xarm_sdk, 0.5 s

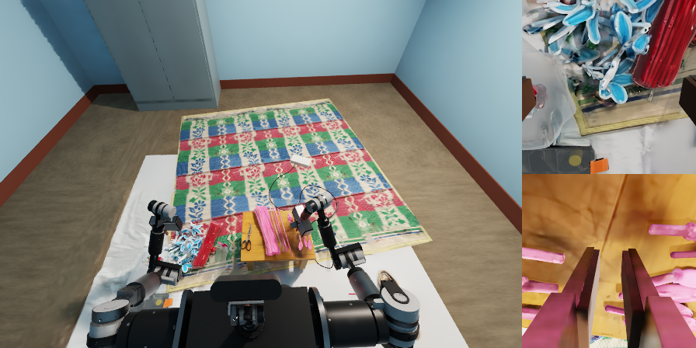R 478 -232 304, 15 9 -98, 95 26 17, 12. L 489 468 281, 1 0 -100, -4 -100 0, 74. Camera -81 -42 1432, 65 0 -76, -3 -100 -3
right.set_servo_cartesian([477.8, -232.1, 303.8, 170.5, -2.9, 105.9])
right.set_gripper_position(133)
left.set_servo_cartesian([489.3, 467.9, 280.8, -179.7, -0.4, -2.3])
left.set_gripper_position(850)

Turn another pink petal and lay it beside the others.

right.set_servo_cartesian([493.0, -219.3, 307.6, 177.9, -6.7, 50.5])
right.set_gripper_position(129)
